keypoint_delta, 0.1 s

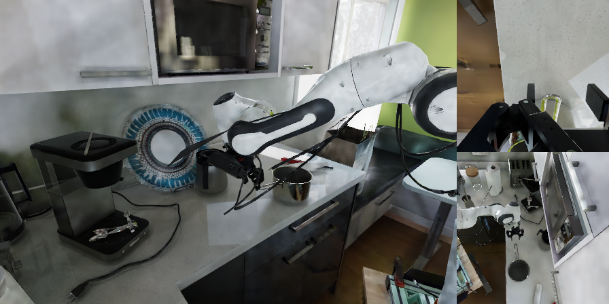R 83 416 752, 28 93 22, -63 1 78, 58. Camera 561, 0 36 93, 100 0 0

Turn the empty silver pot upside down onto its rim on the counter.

R528514519504499500495499505
